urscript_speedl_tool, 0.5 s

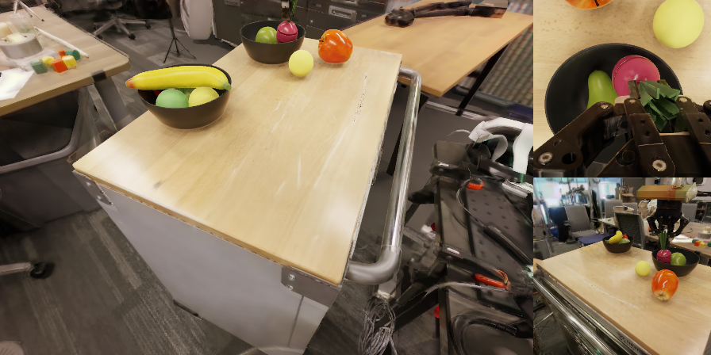R 49 180 689, 5 100 1, -37 2 -93, 22. Camera 300, 0 73 68, 100 0 0

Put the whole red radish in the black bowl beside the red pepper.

speedl(in_tool([0.000, 0.001, 0.028, 0.00, 0.00, 0.00]), a=5)
rq_move(255)
